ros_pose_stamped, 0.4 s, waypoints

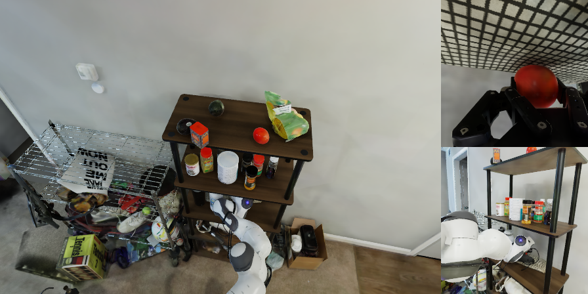R 859 97 37, 63 46 -62, -59 81 0, 55. Camera -20 -75 1469, 63 15 -76, 23 -97 0
pose: {position: {x: 0.8589, y: 0.0970, z: 0.0374}, orientation: {x: -0.280, y: 0.856, z: 0.136, w: 0.413}}
gripper: {position: 0.0548}

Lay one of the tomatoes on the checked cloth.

pose: {position: {x: 0.8564, y: 0.0956, z: 0.0366}, orientation: {x: -0.280, y: 0.857, z: 0.135, w: 0.412}}
gripper: {position: 0.0542}
